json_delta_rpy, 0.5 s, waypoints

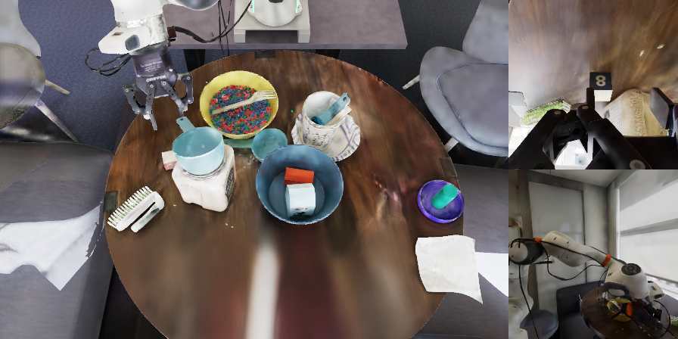R 630 -247 70, 53 13 -84, -25 97 0, 57. Camera 1109 -60 798, -45 0 -89, -1 100 0

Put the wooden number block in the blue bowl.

{"arm": {"position": {"x": 36.0, "y": -4.3, "z": -19.4}, "rotation": {"roll": 0.9, "pitch": -1.6, "yaw": -0.2}}}
